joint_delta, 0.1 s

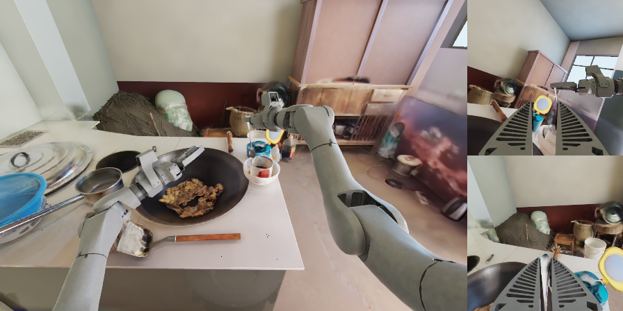R joints -6 -1 -8 -80 9 -55 13, 857 -44 290, 85 39 -36, 38 -92 -11, 18. L joints 44 9 -15 -88 -28 19 -52, 675 164 238, 76 -63 17, -64 -67 38, 45. Base. Camera 47 23 621, 84 0 -55, 0 -100 2

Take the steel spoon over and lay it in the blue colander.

R452543516448527499497482 L500500500500500500500501 B500500500
